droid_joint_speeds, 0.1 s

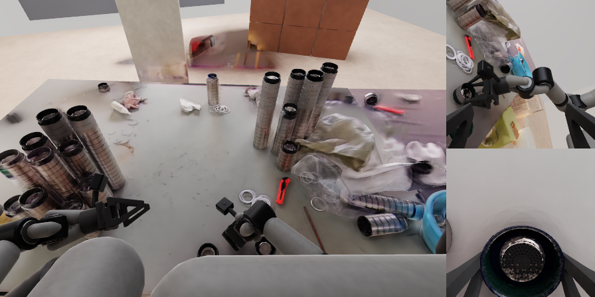R joints 10 13 -41 -99 -9 65 -9, 371 18 38, 20 22 -96, 71 -71 -1, 67. L joints 41 67 30 -110 76 42 -76, 347 267 266, 33 -94 -3, -41 -18 89, 88. Torso joints 720. Base. Camera 64 62 771, 69 0 -72, 0 -100 0

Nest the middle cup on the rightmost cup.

[-0.04, 0.13, -0.06, -0.58, 0.10, 0.45, 0.03, 0.35, 0.00, 0.00, 0.00, 0.00, 0.00, 0.00, 0.00, 0.02, 0.000, 0.000, 0.000, 0.00]
